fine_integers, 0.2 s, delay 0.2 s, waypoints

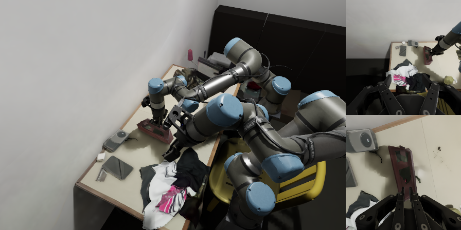R 589 165 121, 0 -1 -100, -25 -97 1, 16. L 378 445 441, 51 0 -86, 1 -100 0, 87. Camera 208 775 1050, 28 -58 -76, -90 -43 0
58926,16496,12094,31089,-3953,-29,1643,37834,44486,44062,-30290,-133,-8226,8729

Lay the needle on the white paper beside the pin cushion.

58939,16448,12202,31108,-3931,-13,1610,37835,44486,44062,-30290,-134,-8226,8733
